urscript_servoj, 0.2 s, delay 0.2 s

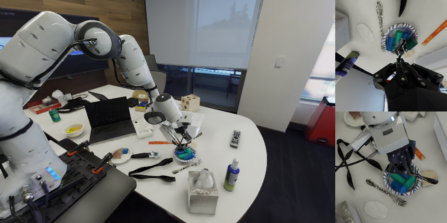R joints -32 49 4 -113 36 190 -32, 552 -376 129, 34 -26 -91, 60 80 0, 9. Camera -64 -622 671, 75 47 -46, 51 -86 -4
servoj([-0.5581, 0.8610, 0.0699, -1.9669, 0.6364, 3.3178, -0.5651])
rq_move(228)

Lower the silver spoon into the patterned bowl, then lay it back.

servoj([-0.5821, 0.9043, 0.0979, -1.9486, 0.6262, 3.3468, -0.5720])
rq_move(254)
